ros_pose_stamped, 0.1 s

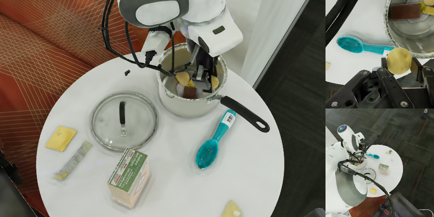R 656 -337 168, 9 -16 -98, 85 53 -1, 40. Camera 253 -644 875, 34 39 -86, 75 -66 0
pose: {position: {x: 0.6564, y: -0.3371, z: 0.1678}, orientation: {x: 0.482, y: 0.871, z: -0.047, w: 0.076}}
gripper: {position: 0.0403}

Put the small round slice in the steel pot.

pose: {position: {x: 0.6818, y: -0.3140, z: 0.1924}, orientation: {x: 0.483, y: 0.868, z: -0.060, w: 0.104}}
gripper: {position: 0.0001}
